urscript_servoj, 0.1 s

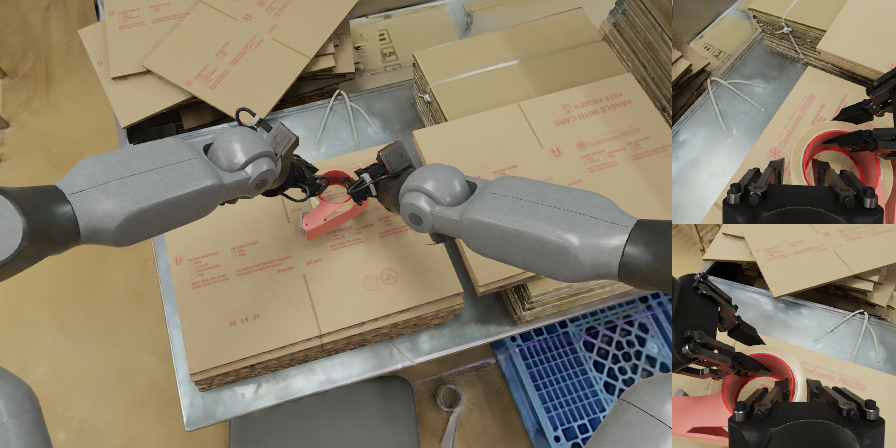R joints 49 48 -104 101 115 -17 15, 605 -91 249, 53 36 -77, 56 -83 0, 20. L joints 132 74 -76 -81 -117 25 -3, 610 -40 249, 37 -42 -83, -74 -67 0, 33. Camera 159 -41 1096, 38 -2 -92, -6 -100 0
servoj([0.8557, 0.8392, -1.8150, 1.7567, 2.0065, -0.2961, 0.2703]) # right
rq_move(197) # right
servoj([2.3124, 1.2903, -1.3316, -1.4162, -2.0334, 0.4425, -0.0460]) # left
rq_move(162) # left

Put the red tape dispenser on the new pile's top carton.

servoj([0.8574, 0.8397, -1.8115, 1.7585, 2.0072, -0.2939, 0.2692]) # right
rq_move(255) # right
servoj([2.3118, 1.2903, -1.3316, -1.4162, -2.0334, 0.4439, -0.0457]) # left
rq_move(147) # left
